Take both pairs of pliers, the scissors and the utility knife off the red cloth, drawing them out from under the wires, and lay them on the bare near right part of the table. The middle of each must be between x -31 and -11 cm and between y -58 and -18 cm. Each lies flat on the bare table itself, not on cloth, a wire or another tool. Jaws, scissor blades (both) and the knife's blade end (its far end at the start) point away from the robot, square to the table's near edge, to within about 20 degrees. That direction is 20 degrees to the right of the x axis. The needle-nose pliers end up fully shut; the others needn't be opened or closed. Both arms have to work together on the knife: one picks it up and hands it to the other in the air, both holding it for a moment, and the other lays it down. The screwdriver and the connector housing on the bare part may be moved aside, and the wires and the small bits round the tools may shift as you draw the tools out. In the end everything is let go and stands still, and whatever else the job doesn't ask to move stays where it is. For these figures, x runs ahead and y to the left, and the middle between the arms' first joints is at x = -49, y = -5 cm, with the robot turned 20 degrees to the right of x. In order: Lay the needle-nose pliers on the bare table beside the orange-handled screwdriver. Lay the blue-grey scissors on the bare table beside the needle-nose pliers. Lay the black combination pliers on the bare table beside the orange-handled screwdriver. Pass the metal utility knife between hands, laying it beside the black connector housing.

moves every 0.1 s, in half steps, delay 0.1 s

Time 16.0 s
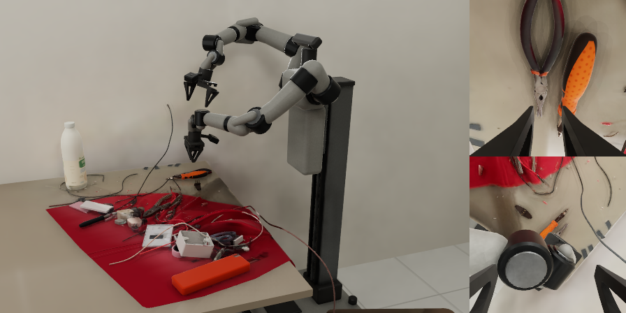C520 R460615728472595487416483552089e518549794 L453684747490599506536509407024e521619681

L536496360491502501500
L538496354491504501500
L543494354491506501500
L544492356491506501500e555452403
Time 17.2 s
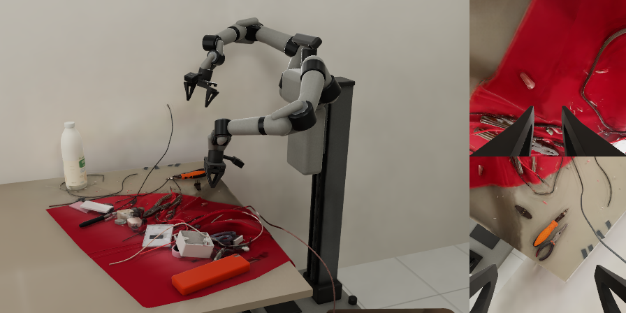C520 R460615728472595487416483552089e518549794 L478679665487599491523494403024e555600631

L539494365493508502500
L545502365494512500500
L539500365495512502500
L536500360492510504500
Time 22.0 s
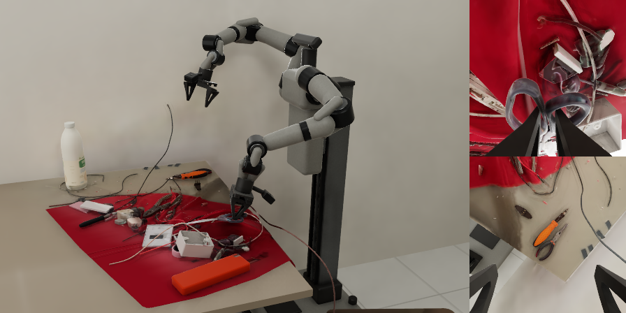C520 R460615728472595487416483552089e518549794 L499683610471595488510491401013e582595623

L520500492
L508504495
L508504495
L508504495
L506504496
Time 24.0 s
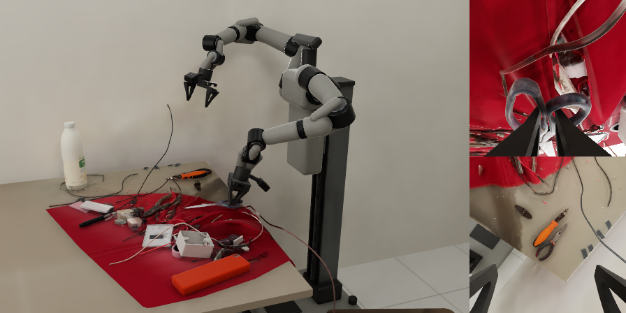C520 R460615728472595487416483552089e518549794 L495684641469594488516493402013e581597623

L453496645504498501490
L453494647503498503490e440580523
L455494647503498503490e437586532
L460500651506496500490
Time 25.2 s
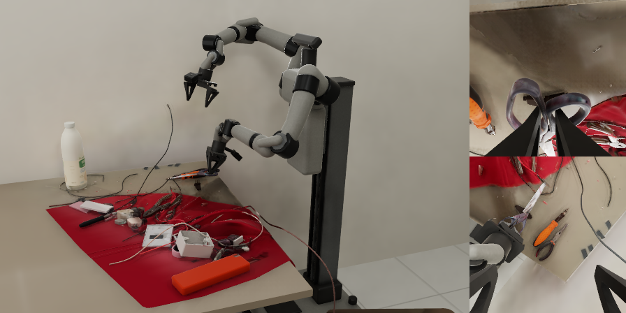C520 R460615728472595487416483552089e518549794 L473688724471595488527496404013e541633657

L454482643502496505490
L460488649504498501490e439482627
L470494653503498499490e445468633
L465486643504498501490
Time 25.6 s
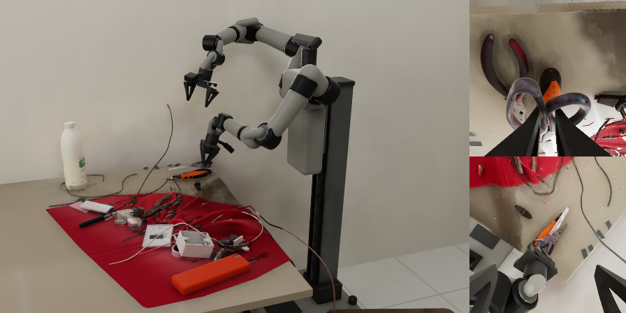C520 R460615728472595487416483552089e518549794 L464689750471595486531495405013e529632680

L466482639505498504490
L479508605506498502490
L490534573
L494542538
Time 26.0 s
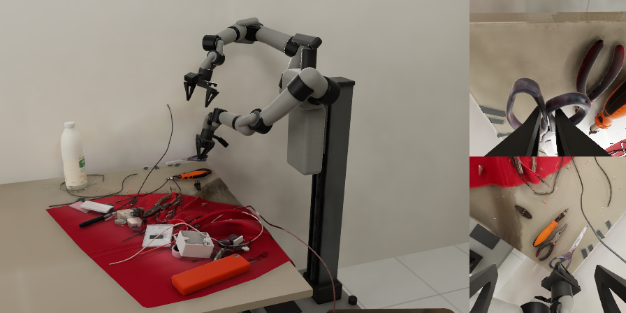C520 R460615728472595487416483552089e518549794 L458691771470594487533497406013e524625703

L501538522
L502524518
L499514519
L500504513502502501514
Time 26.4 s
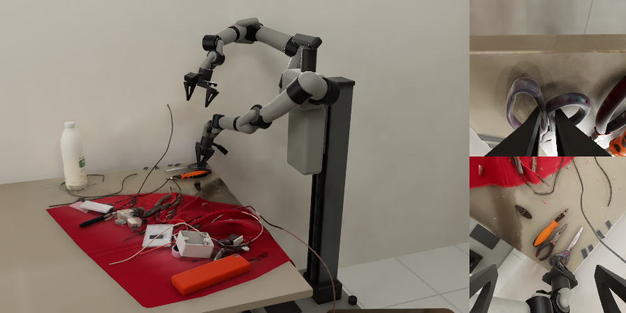C520 R460615728472595487416483552089e518549794 L457700773470594486534497406013e524623711

L504496512503502499510
L501492509503502499508
L501494504
L502496505
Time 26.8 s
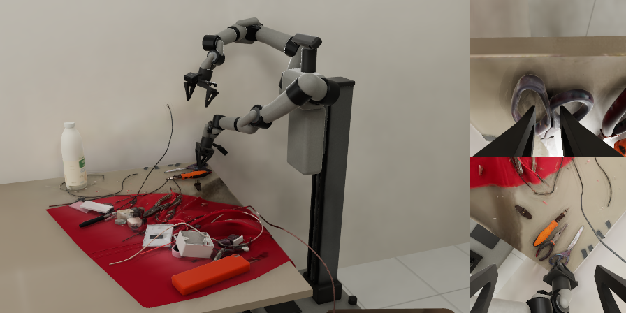C520 R460615728472595487416483552089e518549794 L457701775469594487533498406021e525624712

L502496505
hold
hold
hold
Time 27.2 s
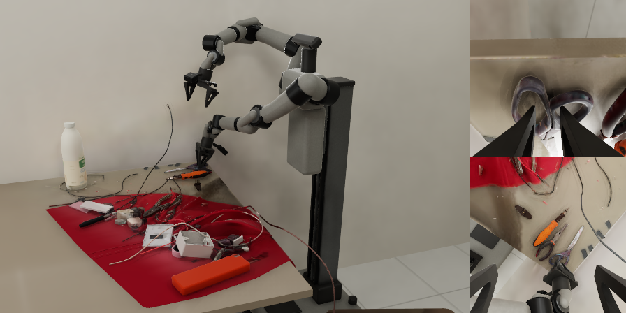C520 R460615728472595487416483552089e518549794 L458701775470594487533498406021e525624712

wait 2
L499480502
L500460500
L495444490
L496444477
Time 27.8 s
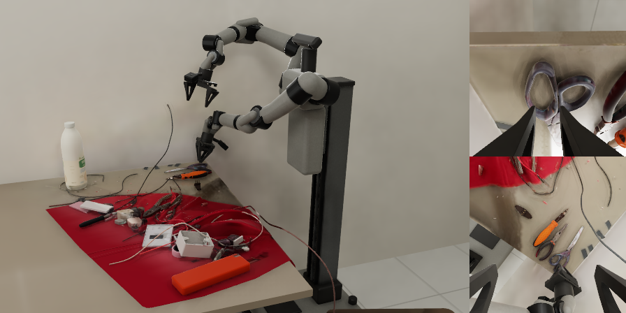C520 R460615728472595487416483552089e518549794 L458695777470595489533500405021e524624710

L489464453495494502500
L486480439495490502500
L479496405495482502500
L472502379497478503500
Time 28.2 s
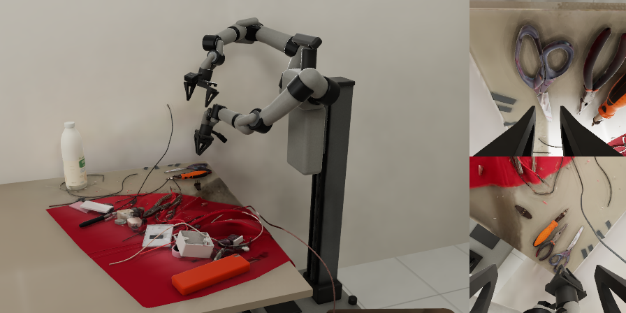C520 R460615728472595487416483552089e518549794 L456684770469594488536500407021e523625700

L468504356496474505508
L467504347494474504507e504492401
L466502349494474504508e505478406
L461494350495474507500
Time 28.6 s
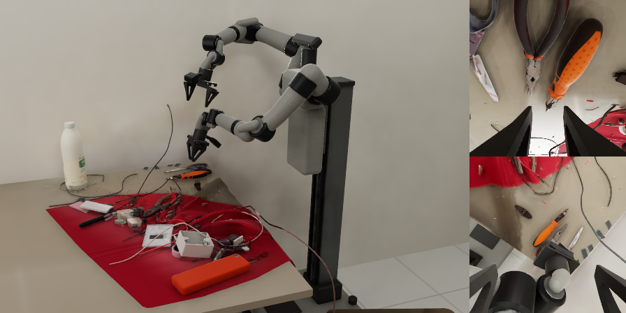C520 R460615728472595487416483552089e518549794 L450684745469594482550500413029e525628683

L464492355497474508506
L466494353498474506500
L466496353498474506506e514472433
L466492355498474506500e512466438
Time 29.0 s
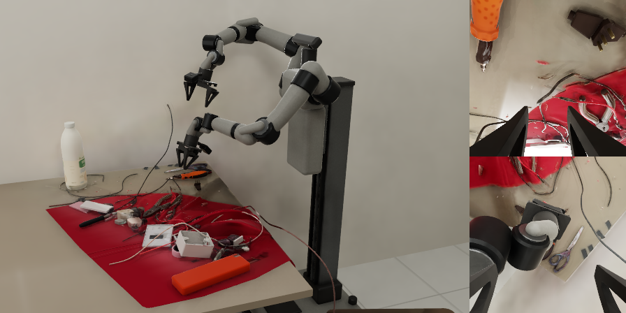C520 R460615728472595487416483552089e518549794 L443682717469592477564502423035e527625668

L464488355495476507506
L464488355497474508500
L469496357498474506505
L472498360497474503500
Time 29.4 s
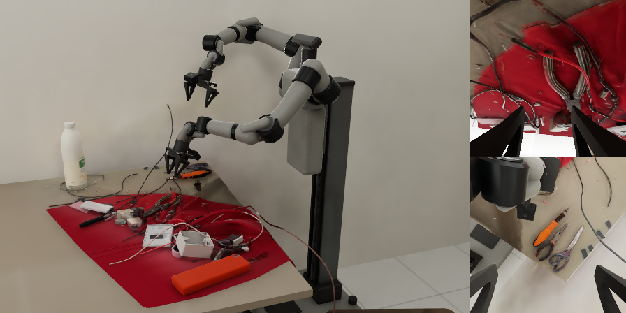C520 R460615728472595487416483552089e518549794 L436679691469591471576505435042e529620659

L475508389497482503500
L477518417499488504500
L484530451
L487534472
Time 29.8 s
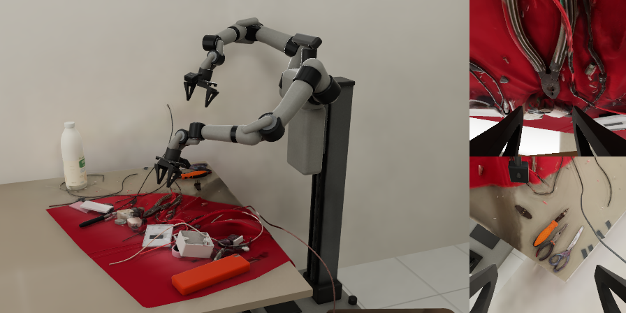C520 R460615728472595487416483552089e518549794 L430681670471590467583507445044e530618656

L494524498
L499510504
hold
hold
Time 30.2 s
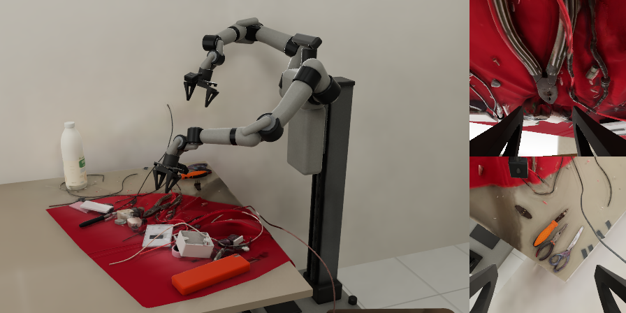C520 R460615728472595487416483552089e518549794 L430685668471590467584506446044e529618658

hold
hold
hold
hold
hold
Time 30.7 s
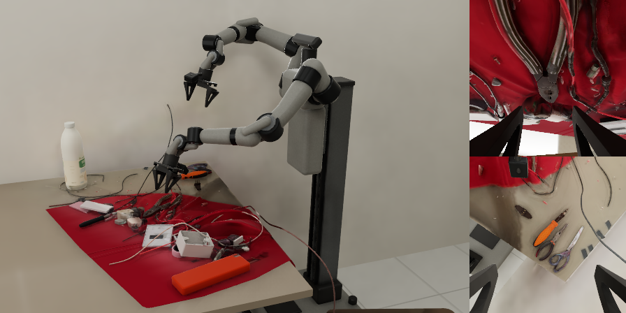C520 R460615728472595487416483552089e518549794 L429685668471590466583507445044e529618658

L493512495
L489524490
L485542484
L482554480499500497500
L486554486
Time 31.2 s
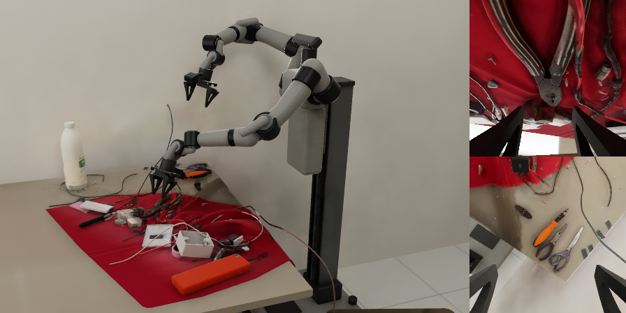C520 R460615728472595487416483552089e518549794 L426690664470589465583506445044e526618663

L486542497
L485530501
L489528502
L493520508502500501496
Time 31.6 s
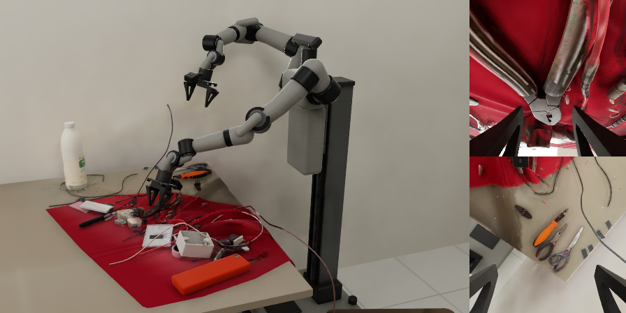C520 R460615728472595487416483552089e518549794 L423698659471589464584505446044e520617673

L504524518
L505520515501502498490
L499510502500500500492
L499504502500500500488
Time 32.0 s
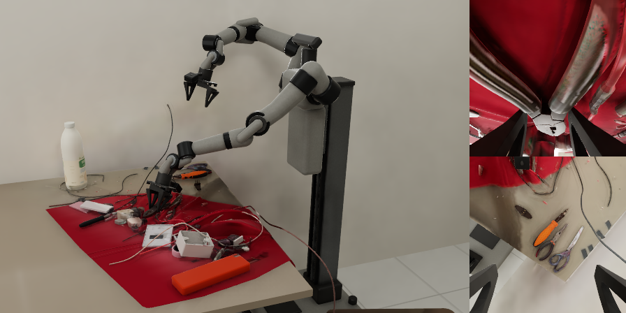C520 R460615728472595487416483552089e518549794 L423701661471589465584505445035e520620676

L502504507503500499492
L502504505503500499484
L503504503501500498485
L503504503500500500470
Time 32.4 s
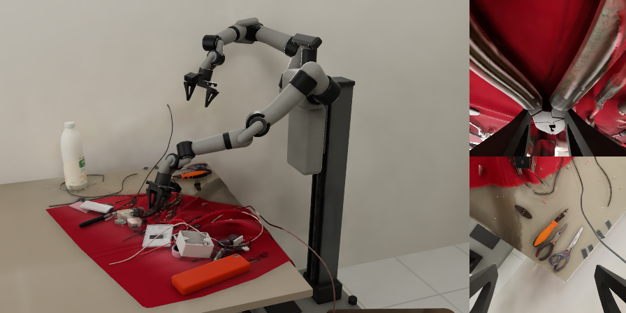C520 R460615728472595487416483552089e518549794 L422701661471589465584505445030e520621677

L503504503500500500470
L503502497500498500470
L503502492
L503502492
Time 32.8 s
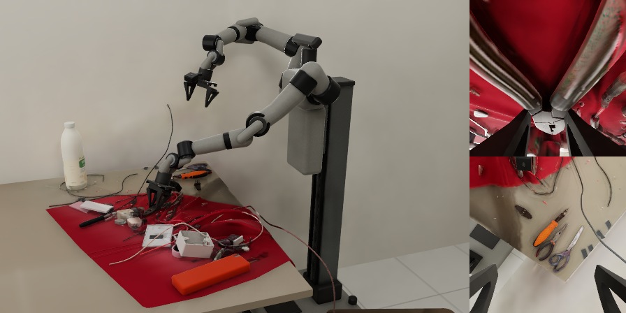C520 R460615728472595487416483552089e518549794 L422701662470589466583506444030e520621677

L502502494
L501502496
L501502496
L501502496
hold
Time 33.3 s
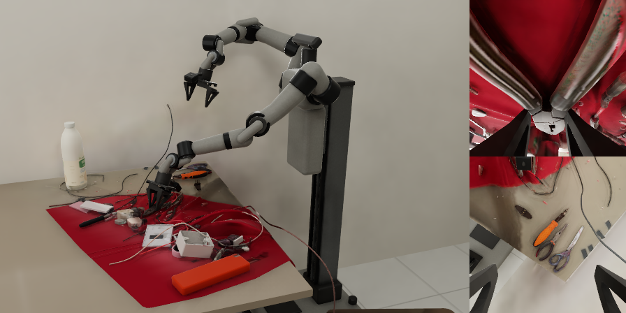C520 R460615728472595487416483552089e518549794 L422701662470589466583506445030e520621677

hold
hold
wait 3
L500486500492500504490
L500470500485500507490
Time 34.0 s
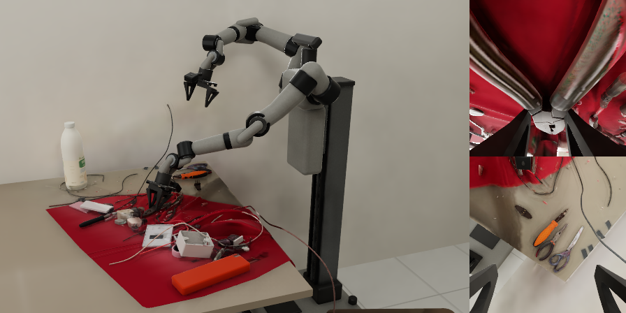C520 R460615728472595487416483552089e518549794 L422701662470588464583506445030e520621676

L500454487478500509490
L493438474474500514490
L481436459481498512490
L471440457491500507490
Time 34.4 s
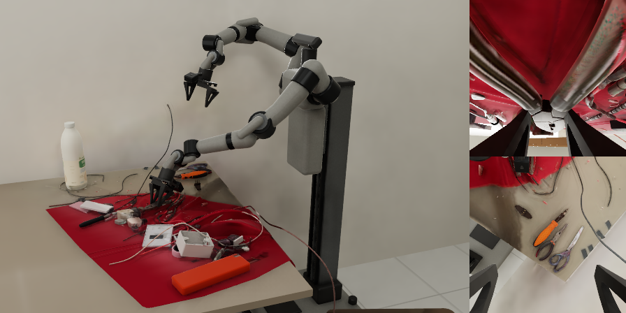C520 R460615728472595487416483552089e518549794 L424696661466581453583503444030e523619670

L469448463496500505490
L466452477498504506490
L473466505501506504490
L479472516501504504490
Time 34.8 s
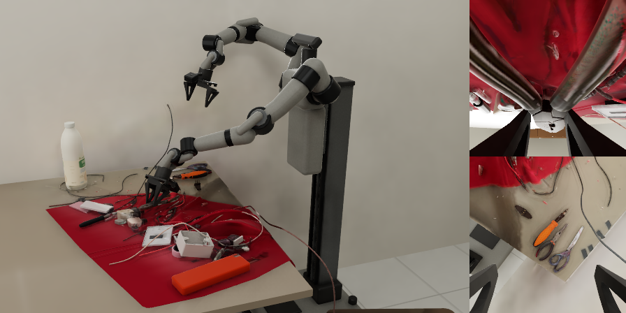C520 R460615728472595487416483552089e518549794 L421691651466579449584501446030e522616669

L483476517
L484478513
L484478513
L485478512
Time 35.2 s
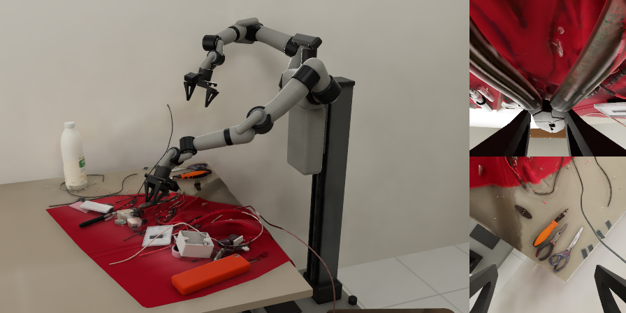C520 R460615728472595487416483552089e518549794 L421690652466579449584502446030e522615669

L488482509
L493490506
L497496503
hold
